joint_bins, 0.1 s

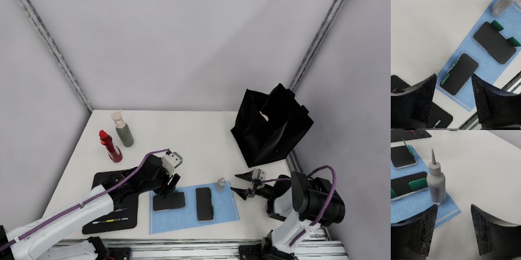R joints -18 105 11 73 -80 -24, 271 -219 61, 45 89 -5, 89 -45 8, 60. L joints -46 73 53 -27 0 0, 237 66 151, 49 -50 -71, -71 -71 0, 59. Camera -49 -19 842, 62 -3 -79, -2 -100 2

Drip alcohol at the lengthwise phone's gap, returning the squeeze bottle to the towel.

128 124 128 127 134 129 177 128 128 128 128 128 128 178
